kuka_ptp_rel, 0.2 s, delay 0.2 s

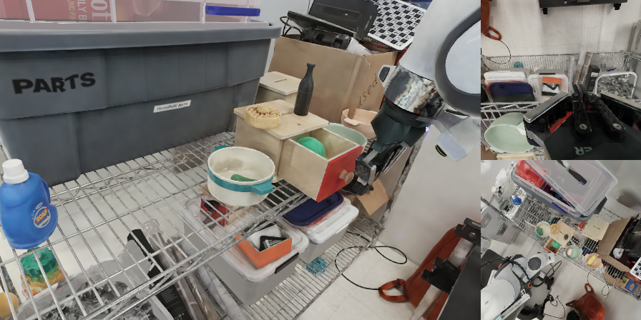R joints -17 32 4 -134 -5 175 -9, 527 -101 51, 15 1 -99, -1 100 0, 8. Camera 357 382 353, 61 -60 -51, -65 -75 10

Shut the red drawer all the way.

PTP_REL {A1 0.64, A2 2.21, A3 -0.03, A4 4.83, A5 0.16, A6 -2.61, A7 0.31}
GRIP(8.1)
